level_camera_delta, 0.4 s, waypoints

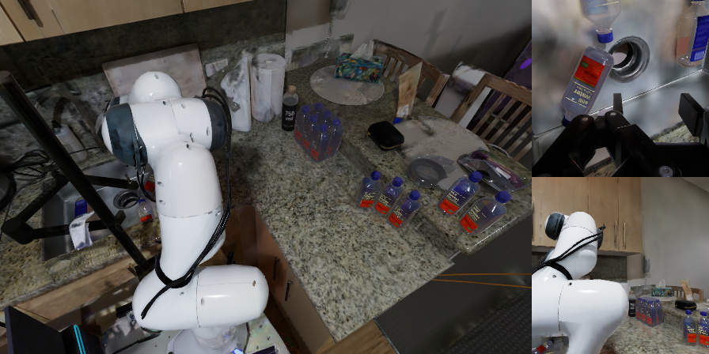R -509 792 734, -45 89 -1, -85 -43 -31, 56. Camera 897, 0 76 64, 100 0 0

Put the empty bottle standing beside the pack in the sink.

R505501499500500499500
